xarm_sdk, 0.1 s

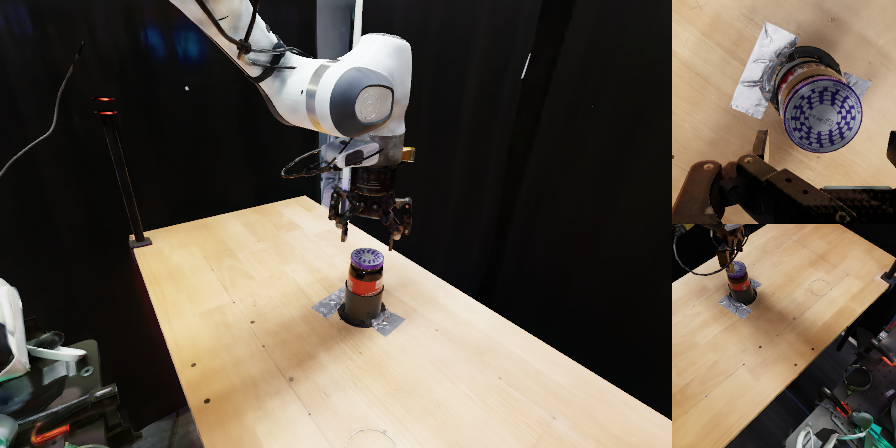R 661 105 165, 1 0 -100, 63 -78 0, 84. Camera 307 -316 487, 49 74 -46, 84 -54 4
arm.set_servo_cartesian([660.6, 104.6, 165.1, 179.9, -0.4, 38.8])
arm.set_gripper_position(847)

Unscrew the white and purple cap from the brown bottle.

arm.set_servo_cartesian([659.9, 104.5, 163.9, 180.2, -0.1, 38.9])
